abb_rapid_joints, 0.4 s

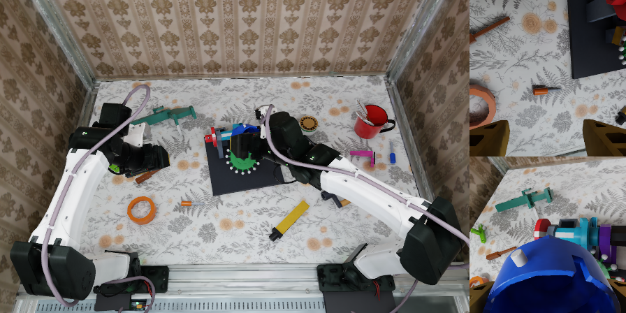R joints 41 79 62 -16 1 29, 312 -18 235, 62 55 -55, 39 -83 -39, 72. L joints -9 72 70 -69 17 -16, 254 228 201, 26 -32 -91, 7 -93 35, 51. Camera -161 0 965, 50 2 -87, 0 -100 -2
T_ROB_R: MoveAbsJ [41.0,78.9,61.7,-15.7,1.2,28.9], vmax, fine, tool0;
T_ROB_R: g_MoveTo 71.7;
T_ROB_L: MoveAbsJ [-9.2,72.4,70.0,-69.1,16.9,-15.7], vmax, fine, tool0;
T_ROB_L: g_MoveTo 51.5;

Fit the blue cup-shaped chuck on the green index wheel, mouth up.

T_ROB_R: MoveAbsJ [42.7,84.9,71.5,-34.5,5.3,39.2], vmax, fine, tool0;
T_ROB_R: g_MoveTo 31.1;
T_ROB_L: MoveAbsJ [-5.9,69.2,65.9,-75.2,5.5,-5.7], vmax, fine, tool0;
T_ROB_L: g_MoveTo 50.5;
